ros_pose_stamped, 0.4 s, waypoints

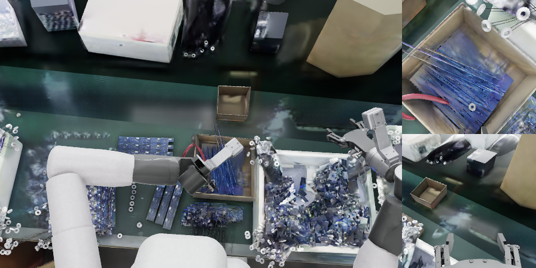R 469 -422 292, 76 31 -58, 40 -92 3, 70. L 342 -34 98, 15 -14 -98, -74 -67 -2, 28. Camera 73 -17 1247, 36 1 -93, 3 -100 0
right_pose: {position: {x: 0.4687, y: -0.4225, z: 0.2923}, orientation: {x: -0.868, y: -0.189, z: -0.452, w: 0.078}}
right_gripper: {position: 0.0704}
left_pose: {position: {x: 0.3420, y: -0.0343, z: 0.0981}, orientation: {x: 0.909, y: -0.405, z: 0.098, w: 0.034}}
left_gripper: {position: 0.0280}

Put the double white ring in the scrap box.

left_pose: {position: {x: 0.2578, y: 0.1048, z: 0.1050}, orientation: {x: 0.885, y: -0.463, z: 0.039, w: 0.014}}
left_gripper: {position: 0.0290}
